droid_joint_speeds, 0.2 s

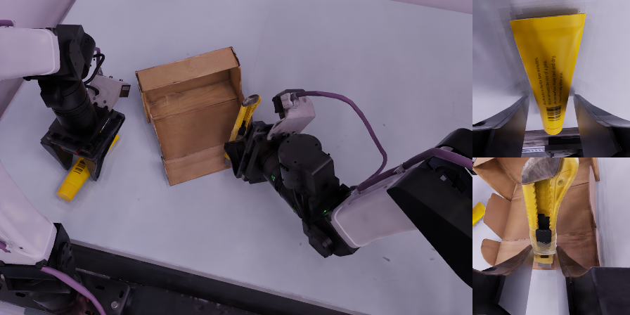R joints 55 119 47 58 9 29, 297 108 54, 68 69 -24, 57 -70 -43, 25. L joints 12 95 49 -46 -1 19, 211 365 18, -1 0 -100, -12 -99 0, 52. Camera -112 3 723, 49 13 -86, 25 -97 0

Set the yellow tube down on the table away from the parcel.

[0.00, -0.01, -0.01, 0.01, 0.00, 0.00, 1.00, 0.00, -0.02, 0.02, -0.04, 0.00, 0.00, 0.40]
